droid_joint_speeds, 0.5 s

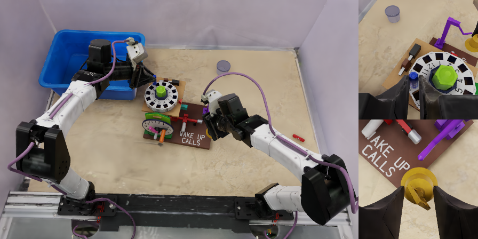R joints 32 74 45 -22 -2 -4, 270 -135 102, 51 35 -78, 59 -81 2, 40. L joints -12 91 72 -9 52 23, 391 91 246, 35 -89 -30, -93 -37 1, 13. Camera -158 -1 963, 47 0 -88, 2 -100 2

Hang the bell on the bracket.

[0.00, 0.01, 0.00, -0.01, 0.00, 0.00, 0.76, 0.00, 0.00, 0.00, 0.00, 0.00, 0.00, 1.00]
